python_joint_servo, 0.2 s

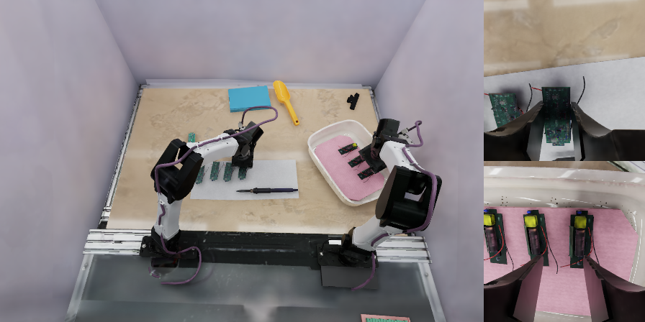R joints -16 93 59 -30 15 42, 335 -421 75, 32 -38 -87, -86 -51 -9, 47. L joints -39 115 78 -36 -11 -33, 329 62 27, 34 -3 -94, -6 -100 1, 28. Camera -163 24 977, 47 4 -88, 5 -100 -2
right.servo_j([-0.277, 1.629, 1.037, -0.530, 0.269, 0.727])
right.gripper.move(0.047)
left.servo_j([-0.673, 1.999, 1.363, -0.624, -0.194, -0.583])
left.gripper.move(0.028)

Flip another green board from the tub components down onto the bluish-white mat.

right.servo_j([-0.278, 1.628, 1.035, -0.540, 0.275, 0.740])
right.gripper.move(0.048)
left.servo_j([-0.678, 1.996, 1.365, -0.636, -0.202, -0.586])
left.gripper.move(0.010)
